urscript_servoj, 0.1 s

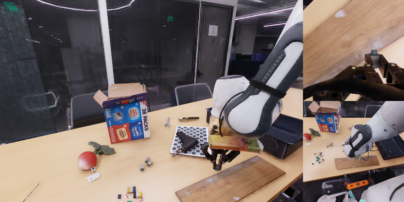R joints -7 2 13 -159 -5 161 51, 384 44 80, 0 -1 -100, 66 75 0, 18. Camera 106 480 506, 83 -46 -32, -49 -87 -2
servoj([-0.1196, 0.0285, 0.2247, -2.7721, -0.0903, 2.8185, 0.8937])
rq_move(204)

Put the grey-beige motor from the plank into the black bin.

servoj([-0.1798, -0.0395, 0.1766, -2.7631, -0.0185, 2.7423, 0.7692])
rq_move(255)
